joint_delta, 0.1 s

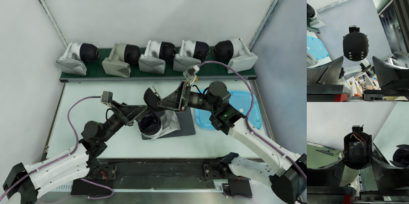R joints 36 59 48 11 -40 66, 176 -8 342, 24 97 0, 40 -10 -91, 73. L joints -48 43 17 48 4 -77, 165 55 334, 56 -73 39, -43 15 89, 86. Camera -175 8 951, 51 2 -86, 1 -100 -2

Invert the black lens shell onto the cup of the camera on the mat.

R502498502498501499460 L501529512504499502501
